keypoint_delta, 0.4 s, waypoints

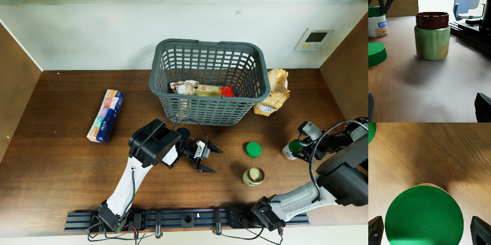R 495 722 279, -28 92 28, 72 1 69, 86. L 152 770 233, 93 8 -36, -36 -4 -93, 88. Camera 802, 1 88 48, 100 -2 0

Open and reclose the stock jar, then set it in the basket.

R496502498494498500502499504 L490492506500501496502496505
